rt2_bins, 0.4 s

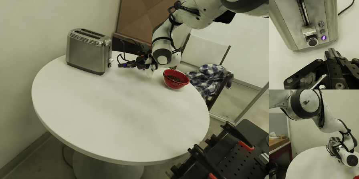R 800 -61 51, 72 51 -46, 48 -85 -20, 0. Camera 170 419 433, 58 -60 -55, -59 -78 23

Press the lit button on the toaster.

0 142 139 124 129 128 129 255
